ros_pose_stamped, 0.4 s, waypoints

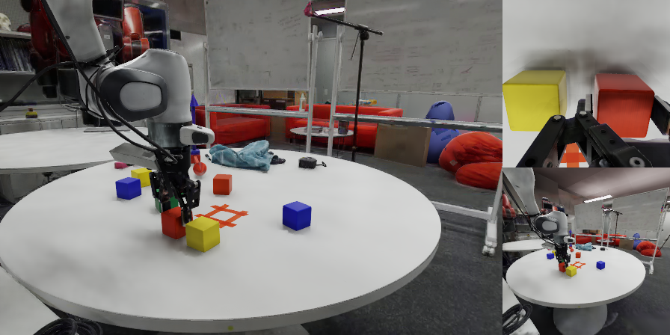R 430 -82 36, 0 0 -100, 1 100 0, 58. Camera 14 -579 322, 79 56 -26, 58 -81 0
pose: {position: {x: 0.4296, y: -0.0824, z: 0.0359}, orientation: {x: 0.003, y: 1.000, z: 0.001, w: 0.000}}
gripper: {position: 0.0578}

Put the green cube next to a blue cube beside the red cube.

pose: {position: {x: 0.4309, y: -0.0785, z: 0.0803}, orientation: {x: 0.006, y: 1.000, z: -0.001, w: -0.003}}
gripper: {position: 0.0719}
